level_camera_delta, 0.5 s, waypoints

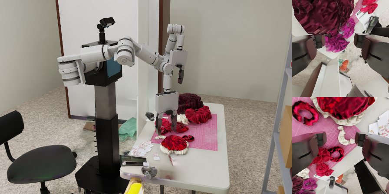R 140 839 1606, 0 100 0, -91 0 -41, 101. L 245 652 2143, -10 99 -2, -88 -10 -47, 102. Camera 900, 0 34 94, 100 0 0

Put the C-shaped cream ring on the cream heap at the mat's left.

R502514498500501500476 L500500500500500500500
